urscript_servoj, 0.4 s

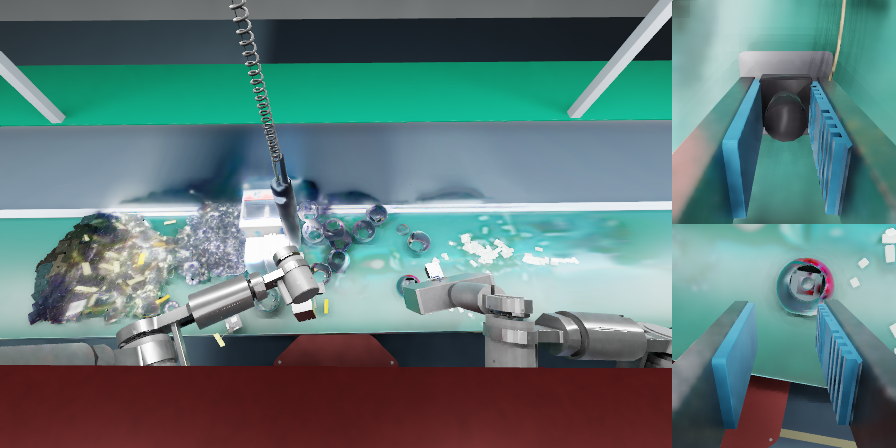R joints 126 -71 8 119 17 -97 -105, 265 -198 184, 37 7 -93, 21 -98 0, 27. L joints -100 -107 150 -60 -3 77 17, 274 80 21, -2 -5 -100, -98 -21 3, 19. Torso joints 333. Base. Head 0 60. Camera 59 1 834, 50 0 -87, 0 -100 0
servoj([2.1951, -1.2309, 0.1345, 2.0781, 0.3029, -1.6910, -1.8402]) # right
rq_move(163) # right
servoj([-1.7506, -1.8607, 2.6215, -1.0430, -0.0603, 1.3451, 0.2974]) # left
rq_move(190) # left
set_torso([0.333])
set_base([0.000, 0.000, 0.0000])
set_head([0.0002, 1.0497])

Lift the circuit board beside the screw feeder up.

servoj([-1.7460, -1.8294, 2.6194, -1.3168, -0.0989, 1.5491, 0.2795]) # left
rq_move(235) # left
set_head([0.0000, 1.0480])
